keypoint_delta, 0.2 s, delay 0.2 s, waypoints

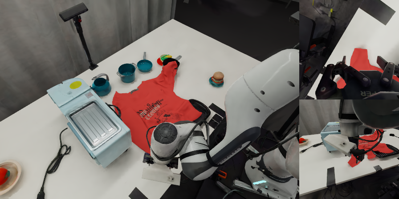R 62 814 221, 1 100 -1, -98 2 17, 88. Camera 893, 2 81 59, 100 -2 0

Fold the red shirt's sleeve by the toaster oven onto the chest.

R492511500496502496498499506
